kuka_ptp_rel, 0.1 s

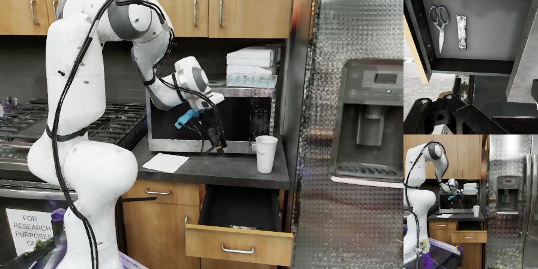R joints 14 5 -8 -129 -34 134 92, 553 -17 140, 12 -40 -91, 89 44 -7, 84. Camera -383 -598 608, 76 55 -35, 59 -81 0

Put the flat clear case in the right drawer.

PTP_REL {A1 0.82, A2 -0.53, A3 1.03, A4 1.88, A5 1.59, A6 -2.41, A7 -0.29}
GRIP(82.9)
